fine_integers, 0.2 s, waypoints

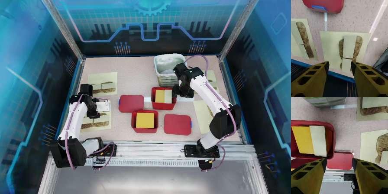R 287 -184 170, 11 2 -99, -2 -100 -2, 59. L 218 325 118, 21 2 -98, -97 -14 -21, 53. Camera -155 -9 975, 48 4 -88, 1 -100 -4
28714,-18425,17030,-31165,373,-1743,5923,21786,32505,11803,-22532,19462,-2234,5341

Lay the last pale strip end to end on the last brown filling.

30804,-12460,17090,-30637,2429,-1500,6016,21768,32519,11822,-22529,19459,-2227,5380
